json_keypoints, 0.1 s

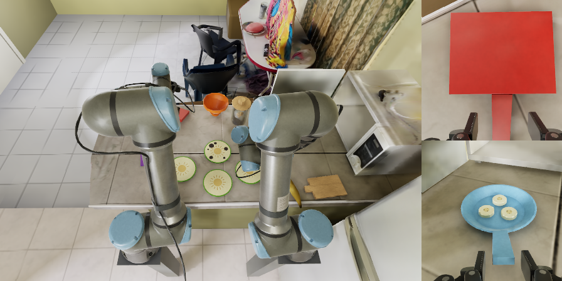R 482 -318 60, 35 -77 -53, -91 -41 0, 42. L 610 250 61, 1 0 -100, -40 -92 0, 56. Camera -191 47 997, 57 -2 -82, -1 -100 1
{"right": {"points": [440.5, -225.1, 124.4, 510.4, -305.0, 60.3, 454.1, -330.3, 60.3]}, "left": {"points": [609.0, 250.6, 180.7, 594.8, 215.7, 60.7, 624.8, 285.2, 60.8]}}

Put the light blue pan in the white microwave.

{"right": {"points": [443.3, -230.5, 120.5, 512.8, -310.5, 56.3, 456.6, -335.7, 56.3]}, "left": {"points": [608.9, 250.5, 180.8, 594.8, 215.3, 60.7, 625.0, 285.4, 60.9]}}
